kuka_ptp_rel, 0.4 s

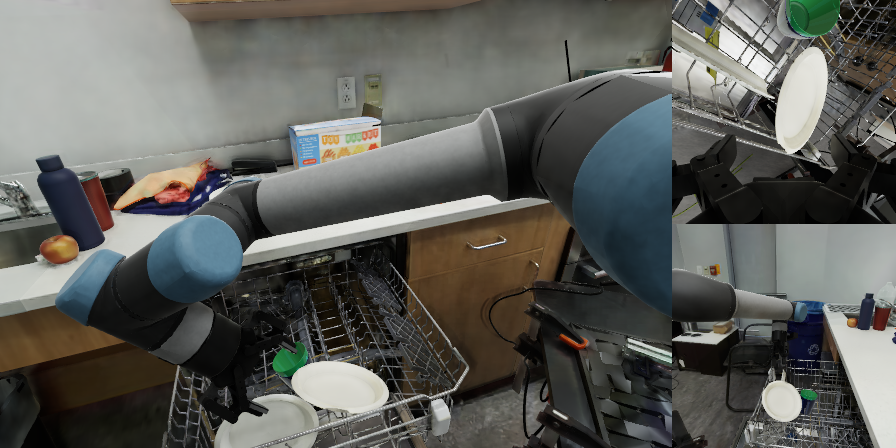R joints -169 -29 43 -74 -108 29, 694 193 -64, -41 -40 -82, -11 -87 48, 83. Camera 444 457 366, 39 -80 -45, -91 -41 -7

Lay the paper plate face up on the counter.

PTP_REL {A1 -0.16, A2 0.64, A3 2.38, A4 -1.76, A5 -0.47, A6 0.11}
GRIP(19.6)
